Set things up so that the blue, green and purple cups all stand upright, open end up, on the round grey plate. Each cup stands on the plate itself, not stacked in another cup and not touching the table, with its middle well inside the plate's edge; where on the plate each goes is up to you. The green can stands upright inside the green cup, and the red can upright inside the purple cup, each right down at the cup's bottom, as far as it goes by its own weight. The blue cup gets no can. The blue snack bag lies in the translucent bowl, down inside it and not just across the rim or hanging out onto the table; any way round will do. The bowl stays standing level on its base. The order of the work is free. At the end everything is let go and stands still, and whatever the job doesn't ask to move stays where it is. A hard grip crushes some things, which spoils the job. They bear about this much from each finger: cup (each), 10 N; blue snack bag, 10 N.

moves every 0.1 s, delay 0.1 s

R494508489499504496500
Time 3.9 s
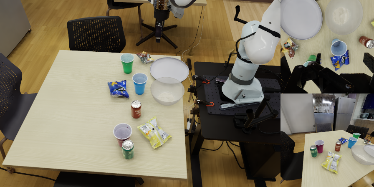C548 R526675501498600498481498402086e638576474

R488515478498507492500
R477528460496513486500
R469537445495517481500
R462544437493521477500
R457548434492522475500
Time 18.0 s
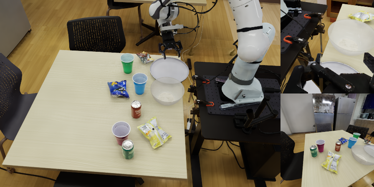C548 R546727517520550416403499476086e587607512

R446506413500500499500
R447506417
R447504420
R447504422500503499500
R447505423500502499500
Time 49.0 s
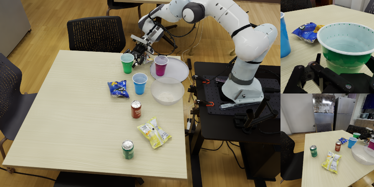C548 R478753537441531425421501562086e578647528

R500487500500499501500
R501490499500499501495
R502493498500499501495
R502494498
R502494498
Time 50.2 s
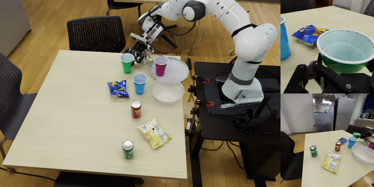C548 R477750537441531425421500562081e578644528

R506481496499500499500
R505476497
R504473499
R501481501
R498491503500500500500
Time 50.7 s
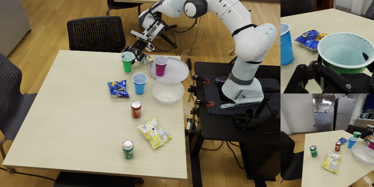C548 R478743536442531425421500561081e579639527

R499499503
R499503502
R499504502
R498503502
R498503503
R498503503
R498503503
R498503503
R498503502
R497502502
R497502502
R497501502
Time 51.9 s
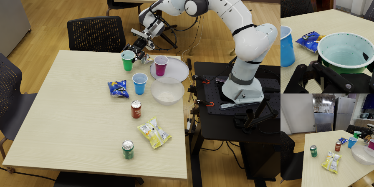C548 R478742537442531425421500561081e580637527

R497501502
R498501501
hold
hold
hold
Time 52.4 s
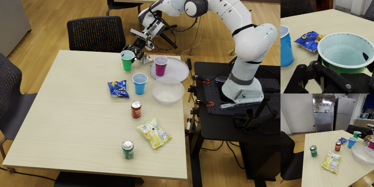C548 R478743537442531425421500561081e580638527

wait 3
R501483500
R501466500
R511442499
R521421497
R549422491
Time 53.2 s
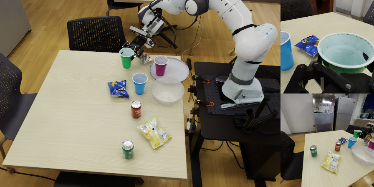C548 R477733538442529424420499561081e582632526

R574430486
R595447481
R606459478
R610466475
R609467474502502501500
